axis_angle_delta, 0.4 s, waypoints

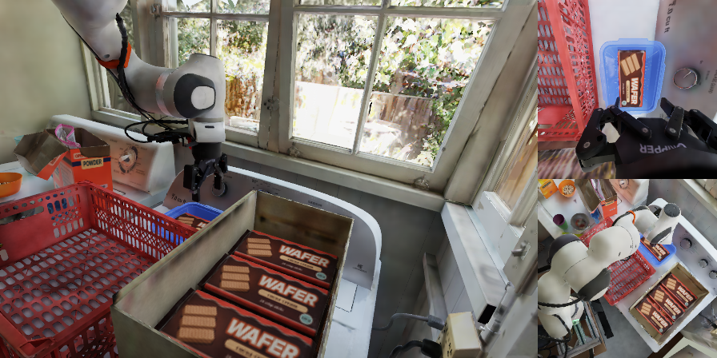R 624 149 147, 2 -1 -100, 96 28 2, 88. Camera 240 -392 482, 70 60 -38, 68 -73 11

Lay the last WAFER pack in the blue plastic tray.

position: -1.2 -0.1 2.5; rotation: 0.29 0.71 0.64 2.1; gripper: 8.8
